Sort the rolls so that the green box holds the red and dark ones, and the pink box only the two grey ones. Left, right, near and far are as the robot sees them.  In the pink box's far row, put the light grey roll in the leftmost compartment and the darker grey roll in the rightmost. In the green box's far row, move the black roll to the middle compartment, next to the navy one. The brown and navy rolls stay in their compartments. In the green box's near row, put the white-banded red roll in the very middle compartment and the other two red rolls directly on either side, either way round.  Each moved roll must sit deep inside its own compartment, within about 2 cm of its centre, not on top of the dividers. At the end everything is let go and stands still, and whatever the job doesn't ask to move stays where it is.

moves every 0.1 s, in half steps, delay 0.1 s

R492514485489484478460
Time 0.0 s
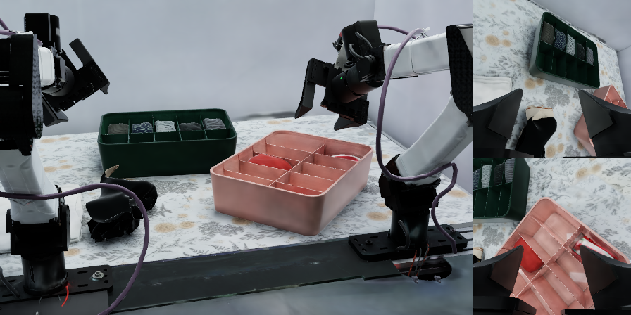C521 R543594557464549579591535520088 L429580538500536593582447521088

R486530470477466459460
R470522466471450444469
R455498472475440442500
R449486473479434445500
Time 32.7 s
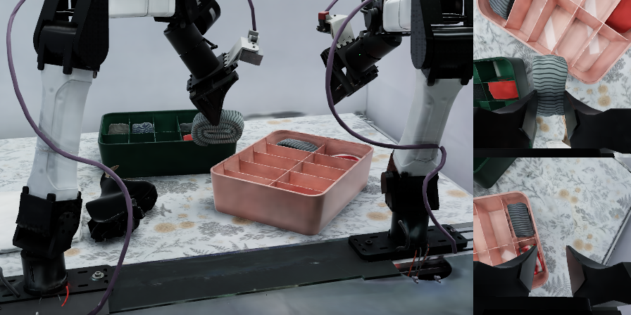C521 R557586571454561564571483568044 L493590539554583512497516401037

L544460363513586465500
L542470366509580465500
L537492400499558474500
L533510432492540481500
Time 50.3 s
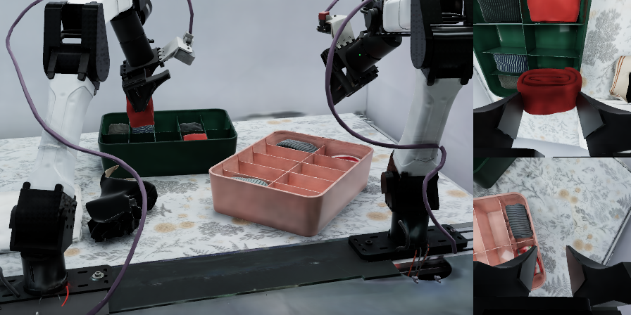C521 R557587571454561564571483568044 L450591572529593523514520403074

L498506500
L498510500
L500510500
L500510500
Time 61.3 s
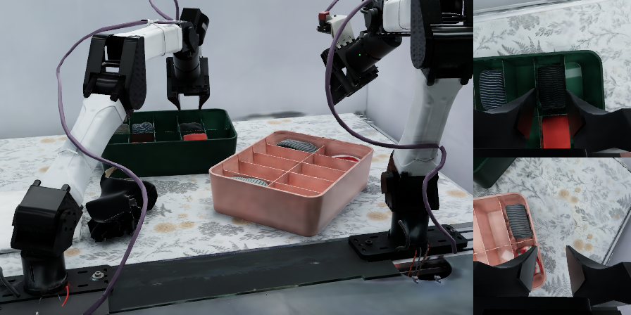C521 R557587571454561564571483568044 L475604607496567574600500507045

L511494495
L512472504508502497500
L513454508513502496500
L515448510515502494500
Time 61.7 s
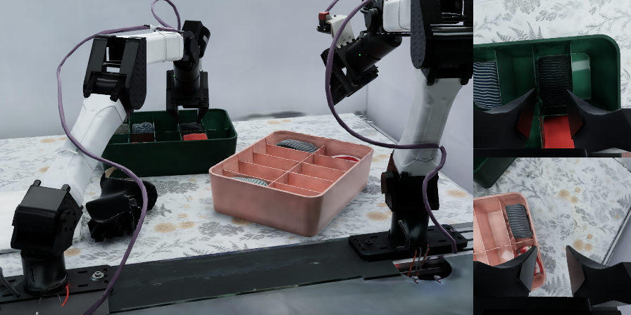C521 R557587571454561564571483568044 L474611604494572570600502506045

L513448510513502494500
L513450508513502496500
L511448508513500496500
L511450508511500495500
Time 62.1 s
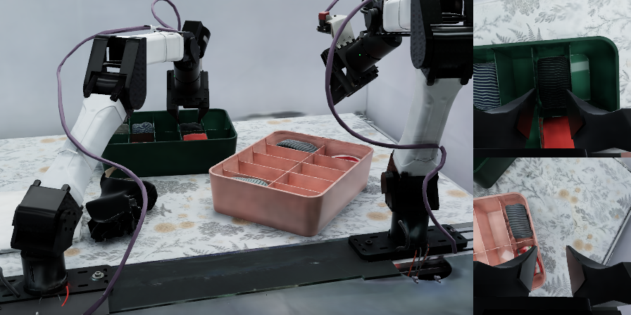C521 R557587571454561564571483568044 L475611605494571570600502506045

L507454505511500495500
L501466506508500497500
L498484502
L496506499
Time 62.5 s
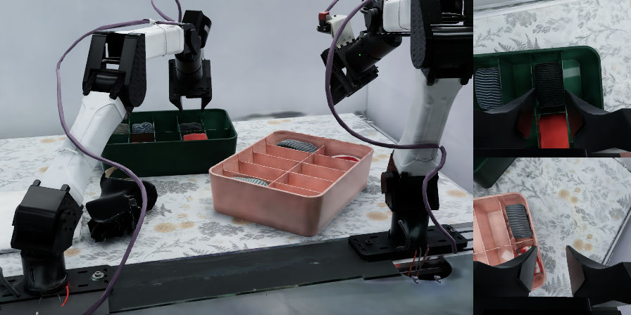C521 R557587571454561564571483568044 L477603606497566575600499505045

L496526497494498501500
L494532497492498503500
L494530497492500503500
L494530497494500503500
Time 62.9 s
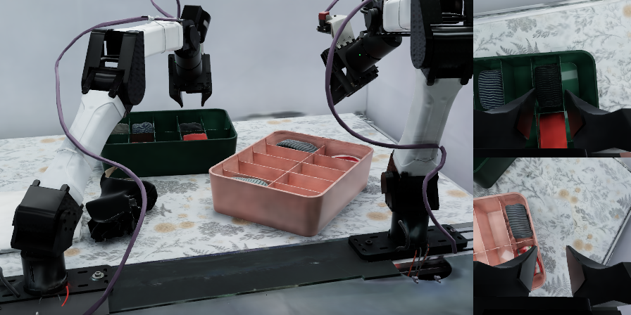C521 R557587571454561564571483568044 L477601606497565576600498506045

L496528497494500503500
L496526499
L498526500
L496522499
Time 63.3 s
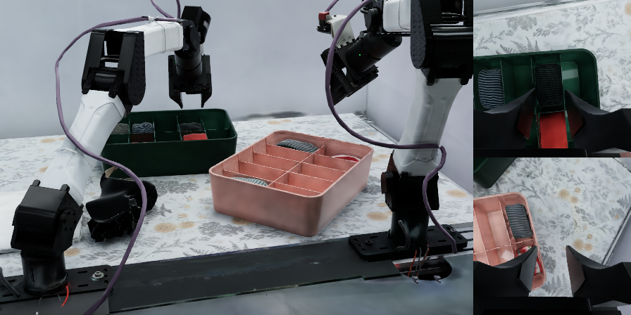C521 R557587571454561564571483568044 L477602606497566575600498506045

L500510500
L500494500
L502484502
L499486504
